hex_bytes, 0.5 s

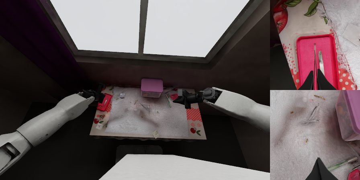R 272 685 273, -65 75 13, 19 -1 98, 0. L -252 804 359, 17 90 39, 92 -1 -39, 6. Base. Head 0 62. Camera 878, 1 88 47, 100 -1 0

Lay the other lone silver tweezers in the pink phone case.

800800800800800800FFF6887AA9508567C76F2FCC800800800800800
